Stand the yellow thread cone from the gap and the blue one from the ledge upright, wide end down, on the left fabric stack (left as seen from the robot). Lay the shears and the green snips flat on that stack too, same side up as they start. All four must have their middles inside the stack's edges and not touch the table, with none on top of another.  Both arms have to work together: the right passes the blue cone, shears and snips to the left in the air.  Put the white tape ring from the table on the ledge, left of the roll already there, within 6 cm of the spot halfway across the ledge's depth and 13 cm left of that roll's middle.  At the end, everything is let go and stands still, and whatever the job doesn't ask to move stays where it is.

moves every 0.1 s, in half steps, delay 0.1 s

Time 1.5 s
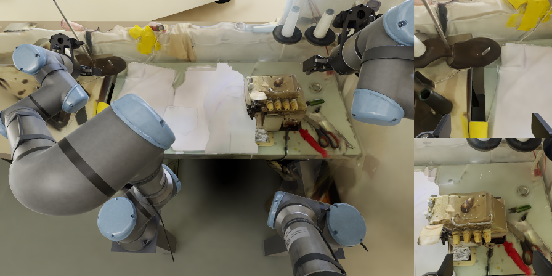C561 R580631373502586551600500497088 L380675418496579562600508496087

L440664541517502511500
L452660529517502511500
L465652518517502511500
L475644509515502511500
L486634499515502511500
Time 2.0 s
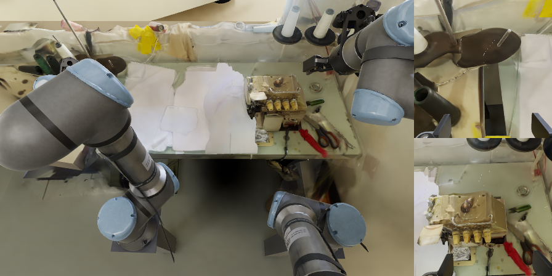C561 R580631373502586551600500497088 L371701424492571569599515496087

L494622492515502511500
L503610488513502511500
L507596484511502511500
L511582481512502509500
L513568481510500509500
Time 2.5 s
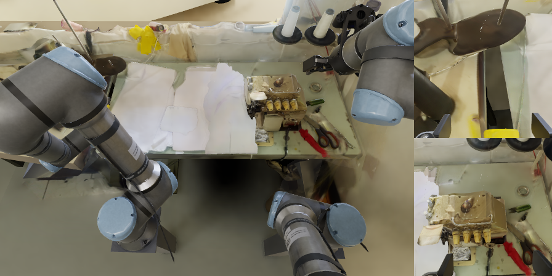C561 R580631373502586551600500497088 L370717423489566574598521496087

L513556483508500506500
L511544485506500504500
L509530488
L506520492
L502512494
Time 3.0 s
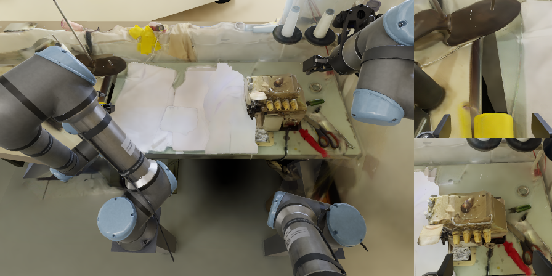C561 R580631373502586551600500497088 L372725421487563577597524497087

L502506496
hold
hold
hold
hold
